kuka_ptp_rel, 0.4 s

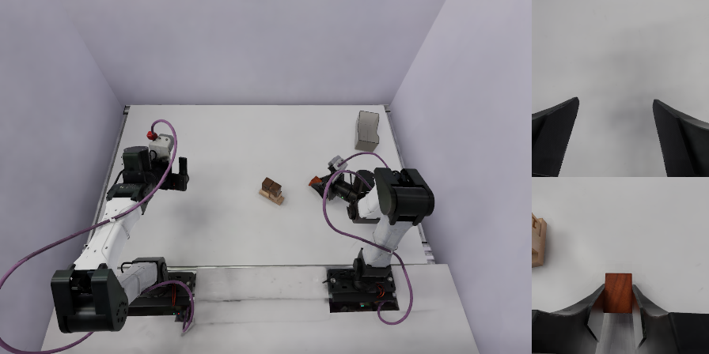R joints -3 106 19 63 -45 -15, 343 -208 33, 68 68 -28, 70 -71 -3, 30. L joints 1 60 40 -19 12 6, 306 277 154, 76 -20 -61, -22 -97 5, 91. Camera -177 15 940, 51 -4 -86, -2 -100 3

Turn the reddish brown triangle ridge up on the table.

R: PTP_REL {A1 -0.01, A2 0.31, A3 -0.32, A4 1.10, A5 0.19, A6 0.26}
R: GRIP(0.0)
